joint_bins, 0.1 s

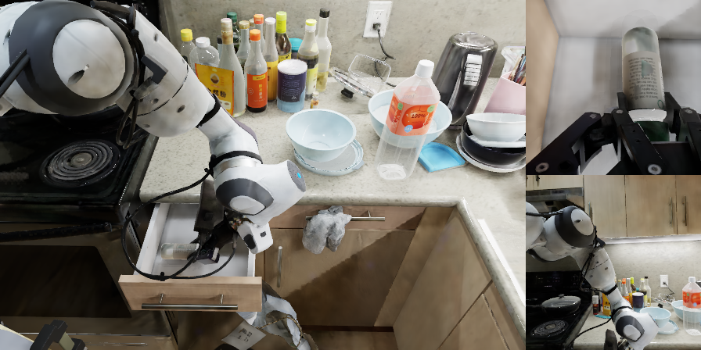R joints 1 49 -19 -109 53 112 13, 468 -29 -90, -25 64 -72, 93 36 0, 37. Camera 33 -372 655, 68 26 -68, 35 -94 0

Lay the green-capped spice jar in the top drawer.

128 129 128 128 128 128 128 0
